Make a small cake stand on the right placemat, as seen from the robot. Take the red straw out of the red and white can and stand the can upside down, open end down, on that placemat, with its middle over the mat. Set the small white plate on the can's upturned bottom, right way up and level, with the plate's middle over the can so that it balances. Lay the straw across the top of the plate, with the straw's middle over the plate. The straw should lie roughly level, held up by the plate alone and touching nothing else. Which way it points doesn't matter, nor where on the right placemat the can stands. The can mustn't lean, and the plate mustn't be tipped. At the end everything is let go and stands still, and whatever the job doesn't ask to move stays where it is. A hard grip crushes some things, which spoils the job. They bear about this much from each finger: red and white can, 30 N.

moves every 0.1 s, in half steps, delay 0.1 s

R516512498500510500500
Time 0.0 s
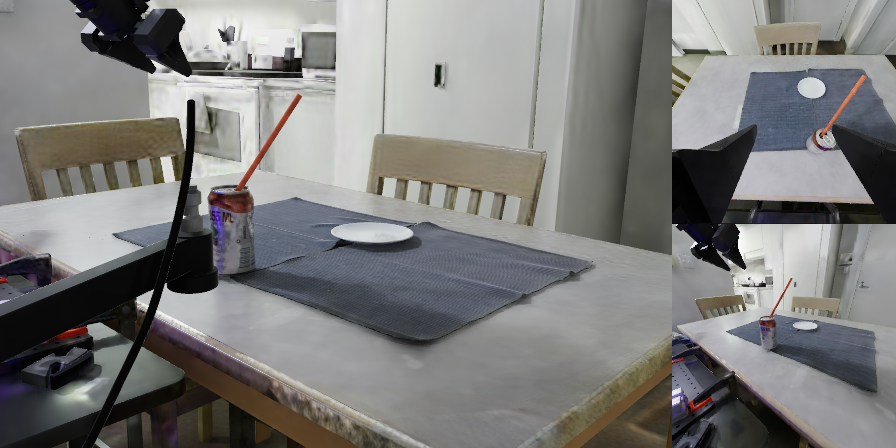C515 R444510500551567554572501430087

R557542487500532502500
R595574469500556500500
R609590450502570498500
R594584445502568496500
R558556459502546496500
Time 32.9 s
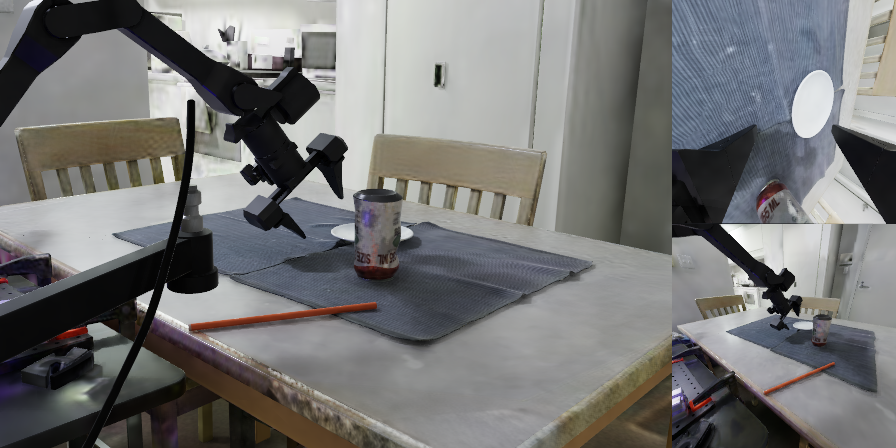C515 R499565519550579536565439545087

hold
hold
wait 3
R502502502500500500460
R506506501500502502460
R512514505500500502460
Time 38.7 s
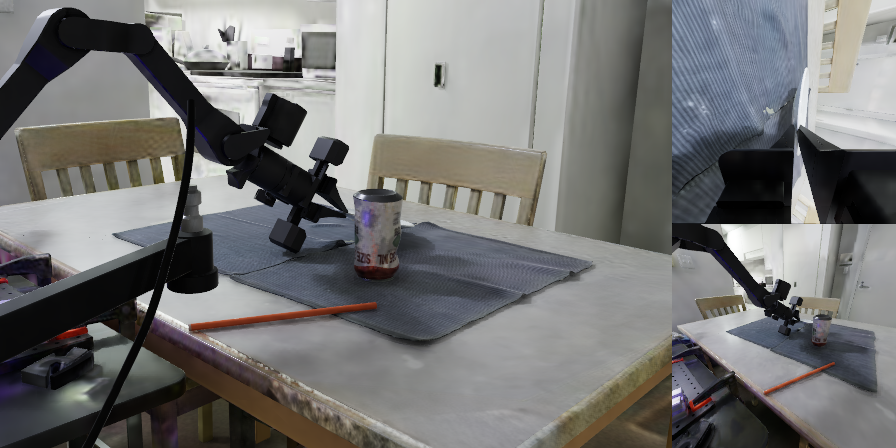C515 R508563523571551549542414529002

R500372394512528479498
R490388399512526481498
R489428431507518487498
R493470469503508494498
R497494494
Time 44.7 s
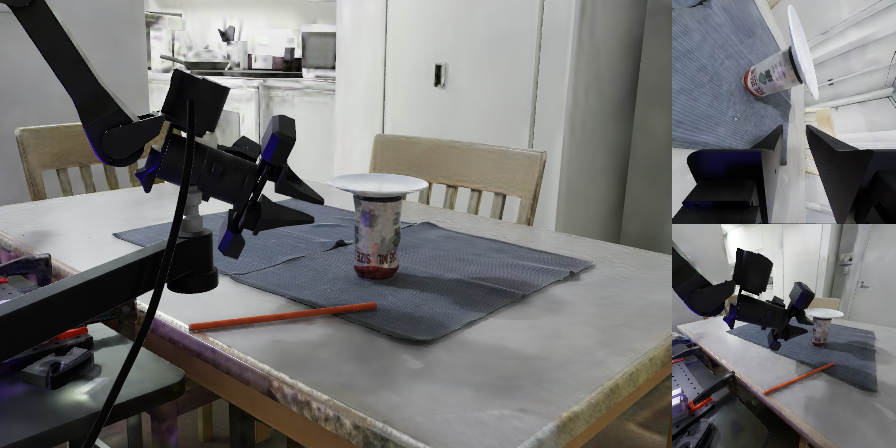C515 R498550460589540521545416470026

R490552457546526541500
R484554456550532543500
R480550454550536543500
R476548456550538543500
R472542459548538543500
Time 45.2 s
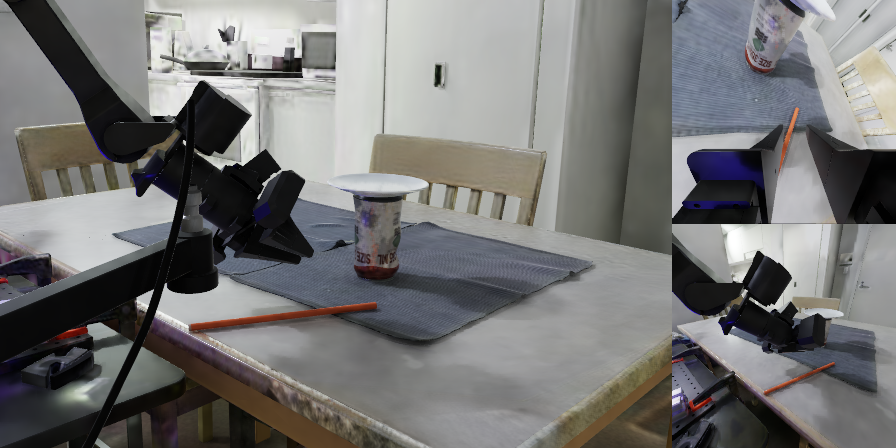C515 R493563449576562518554455429026

R469536465543538538500
R471530469537534534500
R476522476532530527500
R482516482524524520500
R489508491515514513500
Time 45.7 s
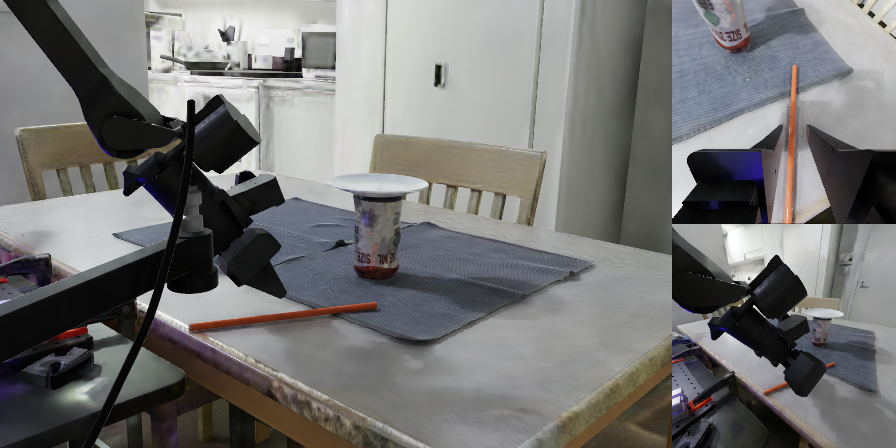C515 R485571441561577519535495406026

R494504497505506507500
hold
hold
hold
hold
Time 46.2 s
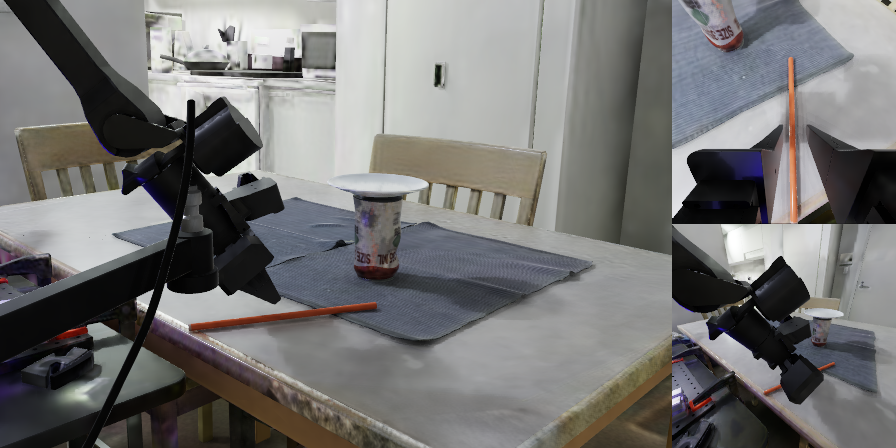C515 R484572440559579519531500405026

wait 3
R504506500
R508510501
R510510501
R510508503
R510508503
R508508501
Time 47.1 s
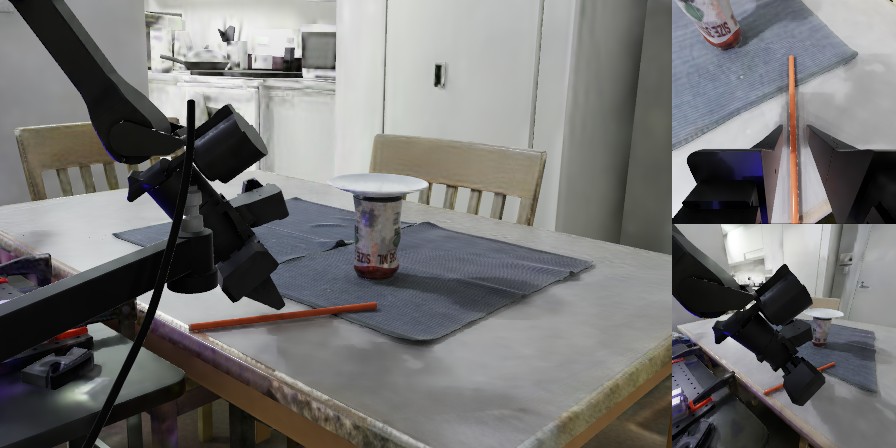C515 R486574441559579520531501405026

R508506501
R506506501
R508504503
R508506503
R508506501
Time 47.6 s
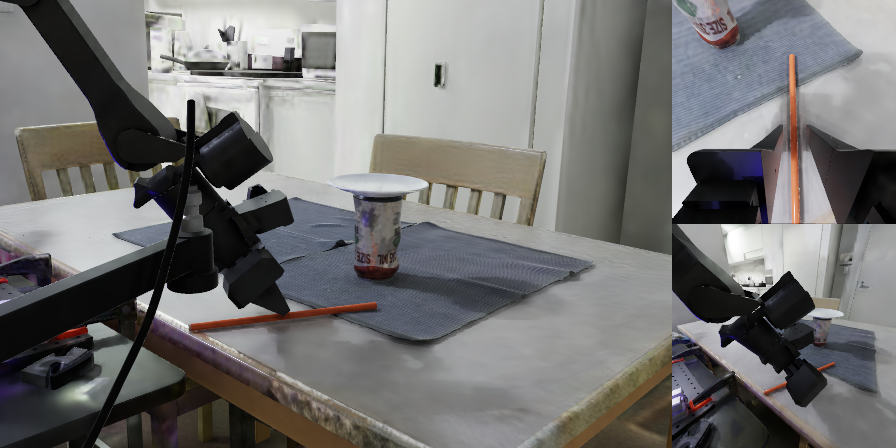C515 R487576441559579519531501405026

R506506501
R506506501
R508506501
R506508501
R506504501
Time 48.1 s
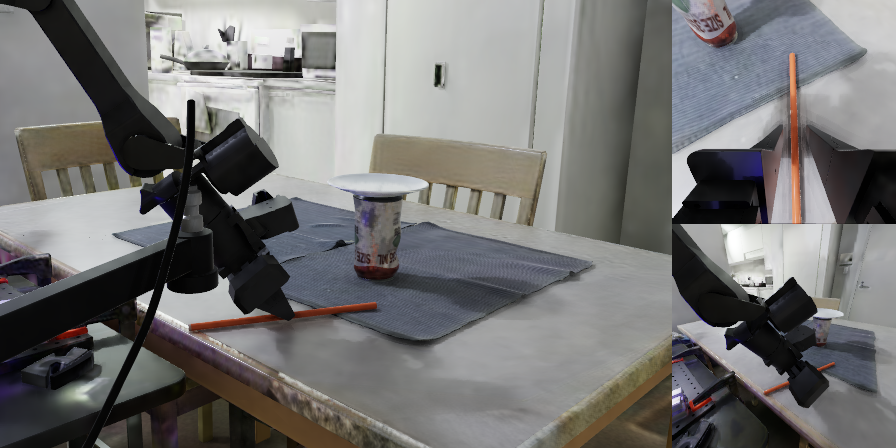C515 R488578441559579519531500405026

R504502500
hold
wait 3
R500500498500500500494
R500500500500500500494
R500500500500500500488
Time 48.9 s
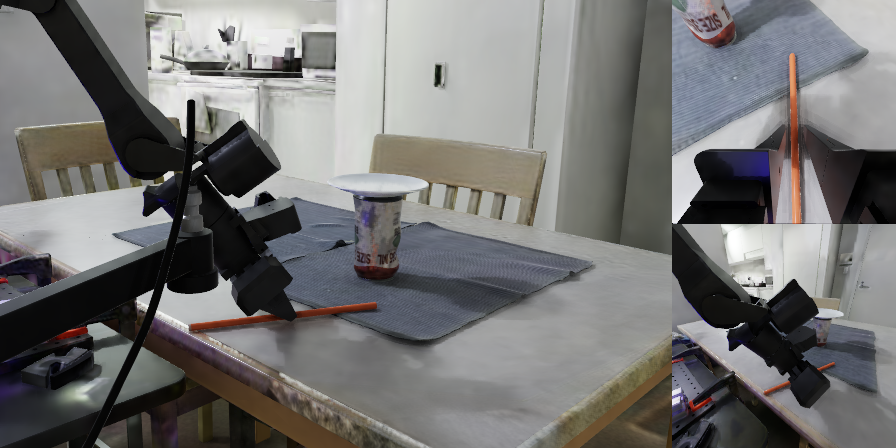C515 R489578442559579519531500405020

R500500500500500500489
R500500500500500500493
R498502500500500500495
R498502500500500500495
R500500500500500500495
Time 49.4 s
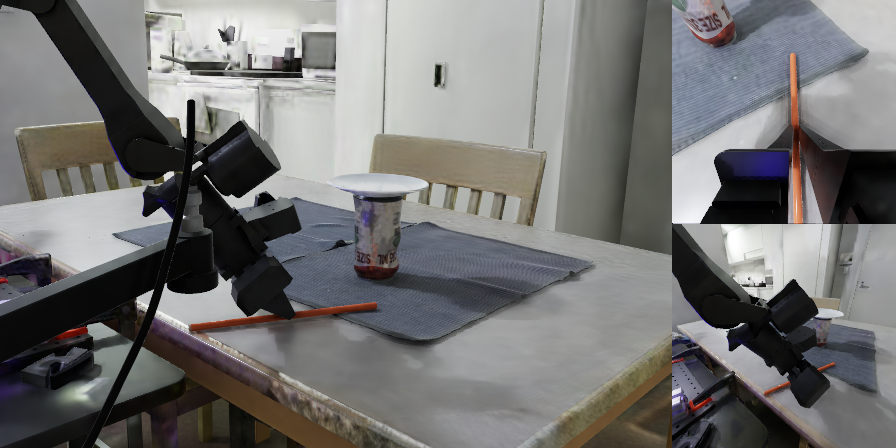C515 R489578442559579519531500405006

R500500500500500500495
R502500500500500500495
R500500500500500500504
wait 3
R504494502
R515480508
R531456517
R542432526
R543416532
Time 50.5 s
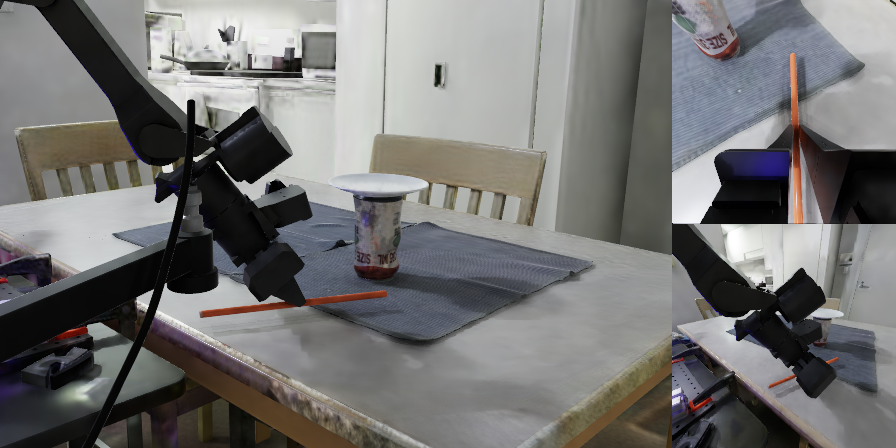C515 R493573444558579519531500405006

R541404538
R534394541502498502500
R524392541
R512396539
R505412533
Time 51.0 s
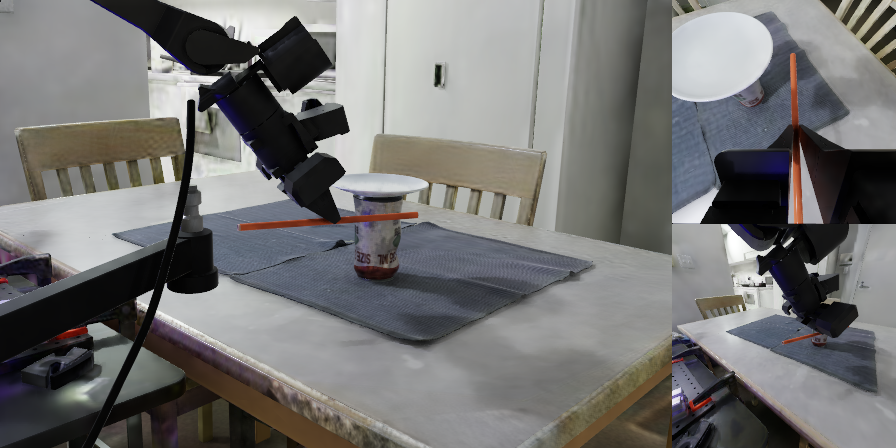C515 R502549453557579520532501405006

R500430524
R499458514
R499482506
R500496504
hold
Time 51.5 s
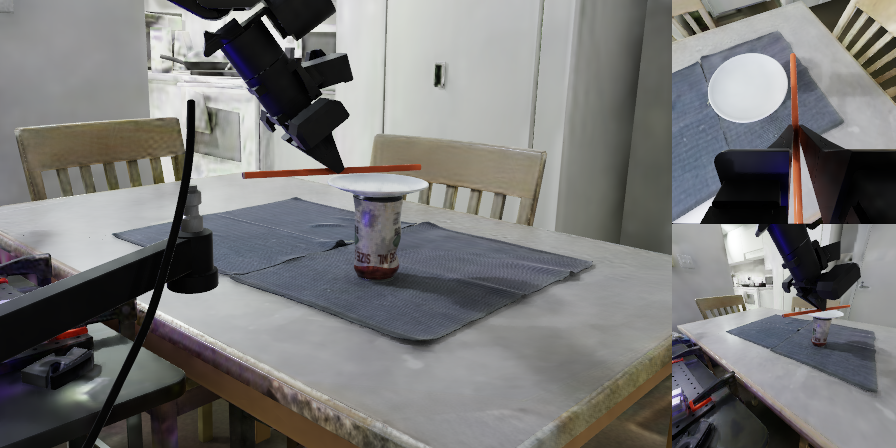C515 R503537458557579520532501405006

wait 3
R507498509
R527498535
R548502567500498500500
R555508592
R553510602500498502500
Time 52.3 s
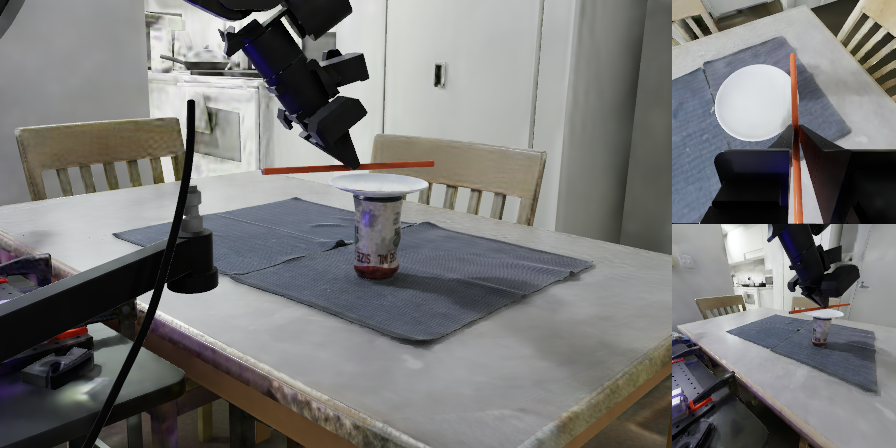C515 R509537467557579520533501405006

R542514590
R524510561
R510508523
R504504504
hold
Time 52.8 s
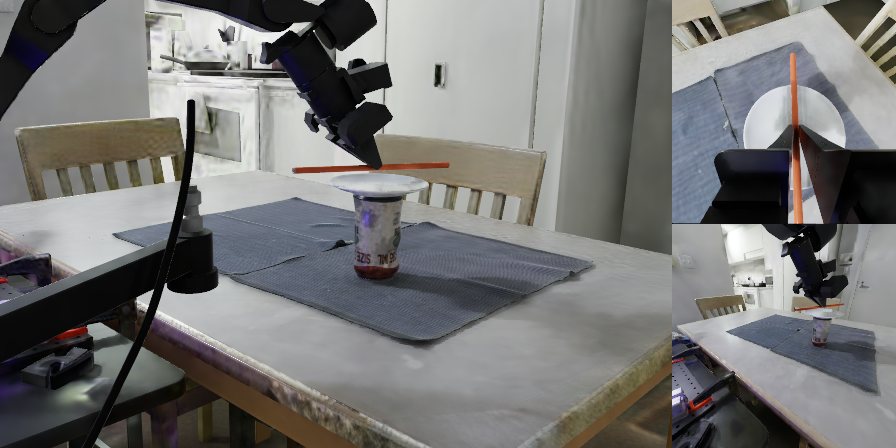C515 R516540482556580520533500406006

hold
hold
hold
R500506498
R500508500
R502508502
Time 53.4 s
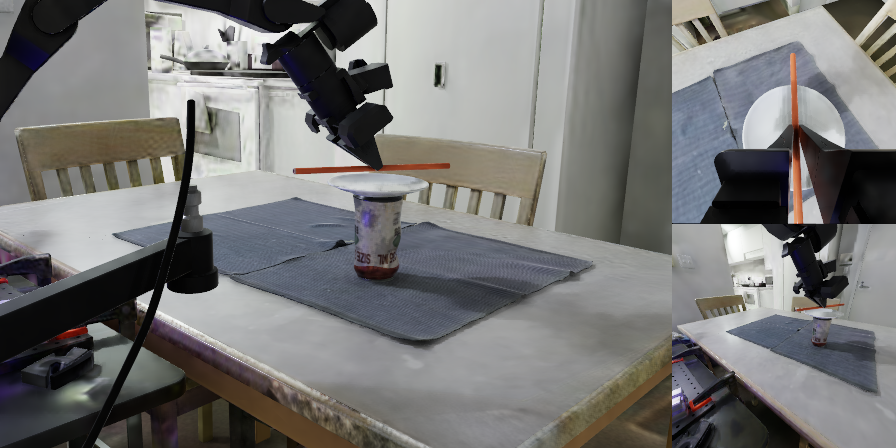C515 R516540482556580520533500406006

R502508502
R502508502
R502510500
R502506500
R500510500
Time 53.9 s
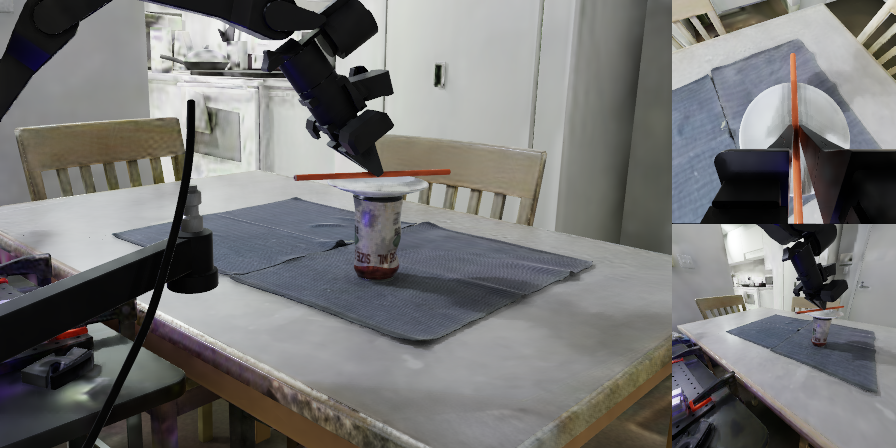C515 R517542482556580520533500406006

R500512498
R500510500
R502506500
hold
hold
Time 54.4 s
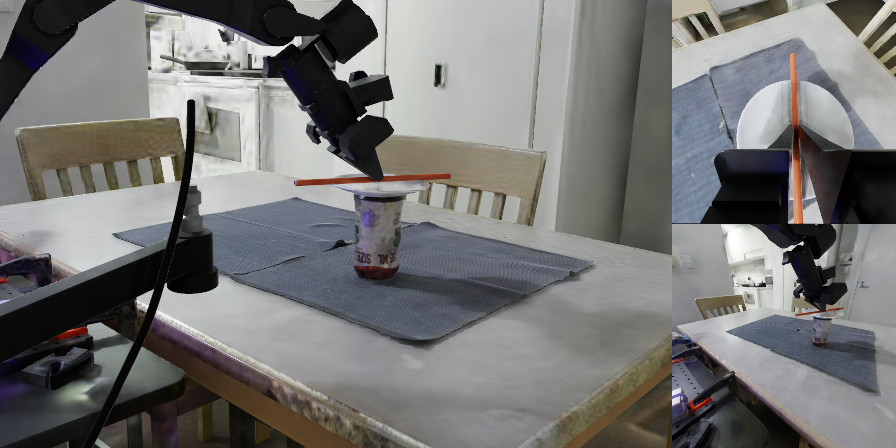C515 R517544483557580520533500406006

R498504500
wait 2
R498504502
hold
R500500500502500500525
R500498498500500500525
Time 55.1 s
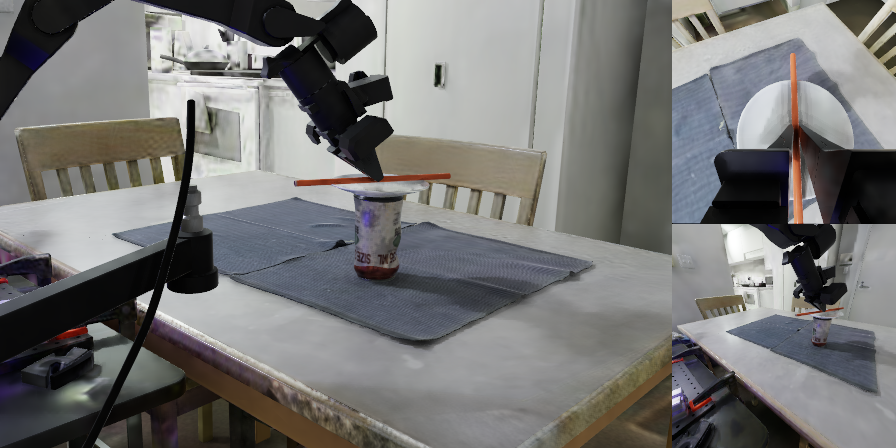C515 R517544482557580520533500406010

R500500500500498500516
hold
R502494500
hold
hold
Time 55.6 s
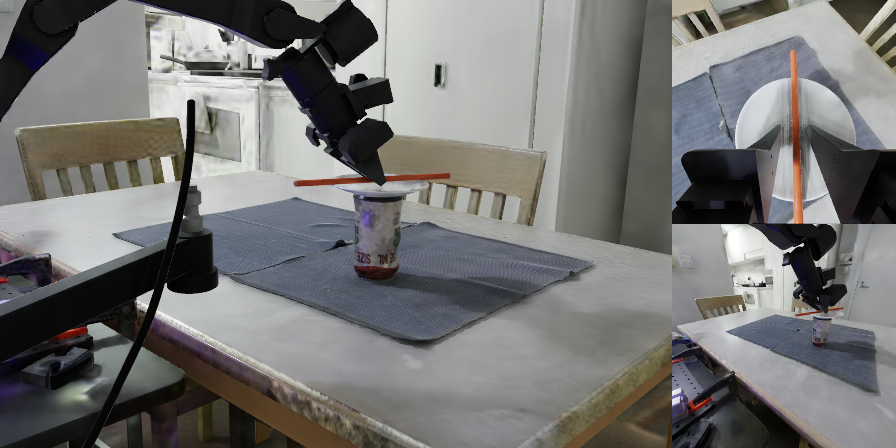C515 R517545482556580521533501406031

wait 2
R488476497500500496500
R465426489506500484500
R442392480508500477500
R445410483508500479500
R471460489503500490500
R492496497
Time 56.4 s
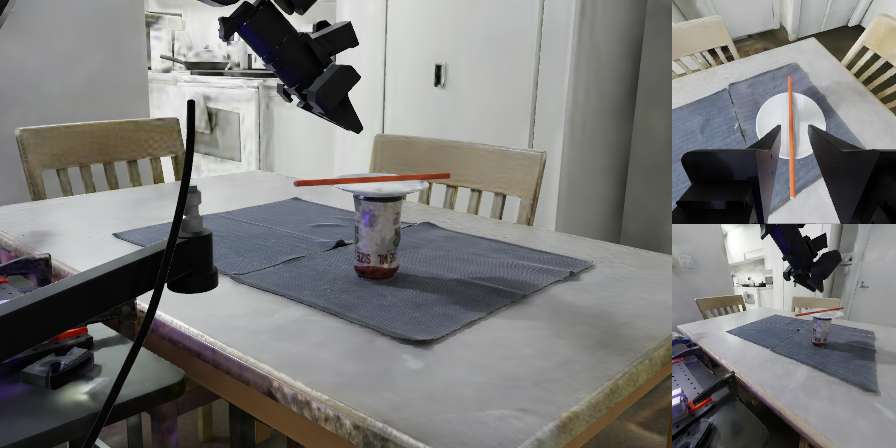C515 R508526479567571524534501406031

R500504500
R500504500
R500504498
R500504498
hold
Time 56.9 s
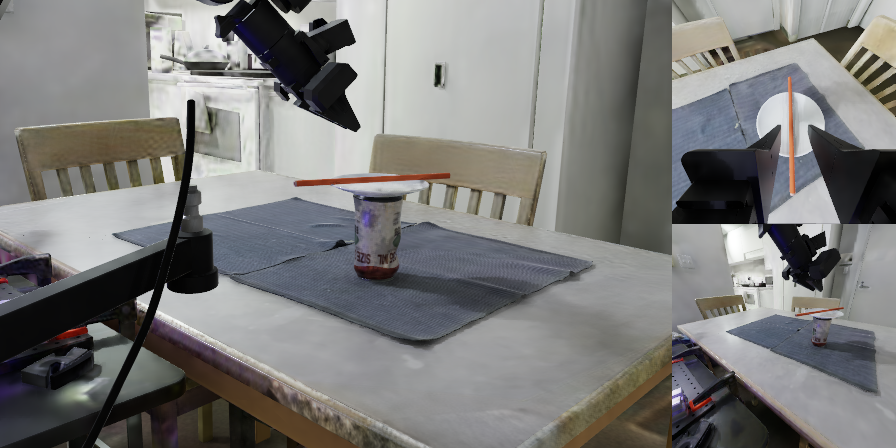C515 R508526479567571524534501406031

hold
hold
hold
hold
hold
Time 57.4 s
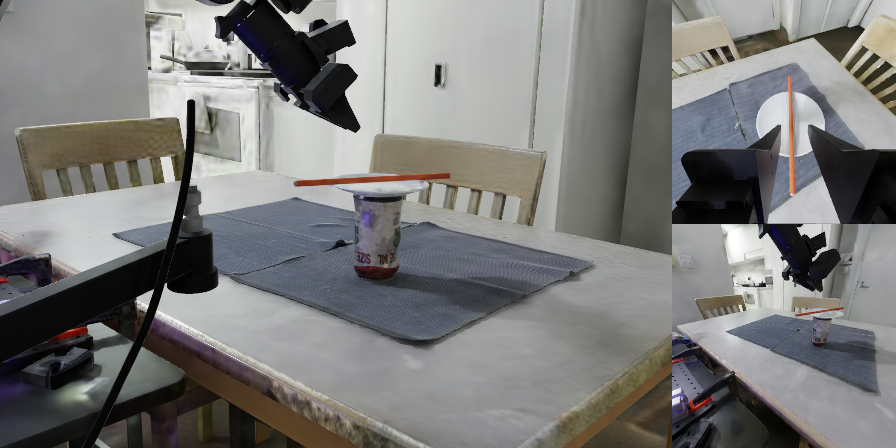C515 R508526479567571524534501406031

hold
hold
hold
hold
hold
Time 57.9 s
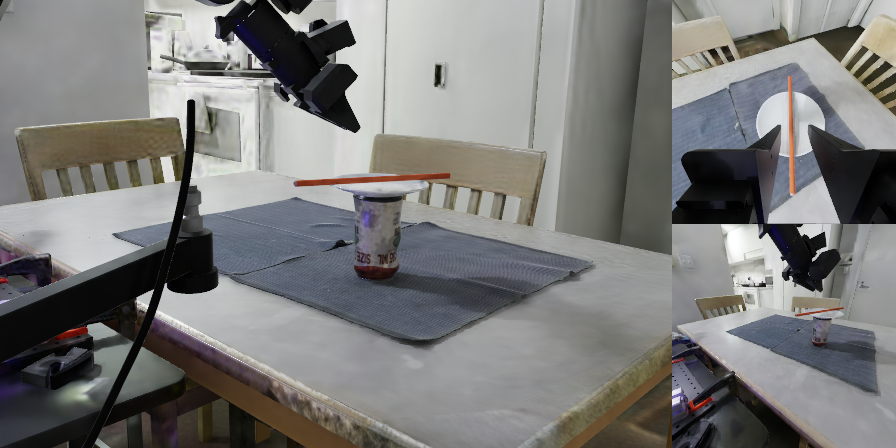C515 R508526479566571524534501406031

done
